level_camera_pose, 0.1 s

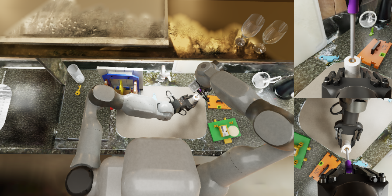R 313 1009 405, 21 96 16, -60 0 80, 17. L 318 1162 406, 75 49 45, 51 1 -86, 39. Camera 1217, 1 94 33, 100 -1 0
R578752351521596516440500580017 L579791352575549545551501414039

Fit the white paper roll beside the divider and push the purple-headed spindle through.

R578752352521596516440500580004 L579791351574550545551500414023
